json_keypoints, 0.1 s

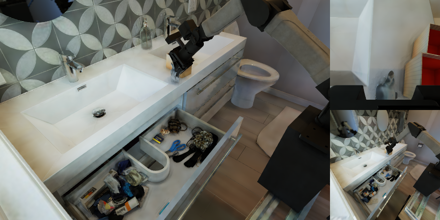R 594 -35 51, 61 10 -78, 17 -98 0, 24. Camera -7 565 535, 58 -50 -64, -65 -76 0
{"arm": {"points": [520.7, -47.8, 144.9, 590.3, -13.8, 50.7, 597.9, -56.7, 50.9]}}

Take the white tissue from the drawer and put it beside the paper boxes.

{"arm": {"points": [520.7, -47.8, 144.8, 590.4, -14.4, 50.7, 597.8, -56.1, 50.8]}}
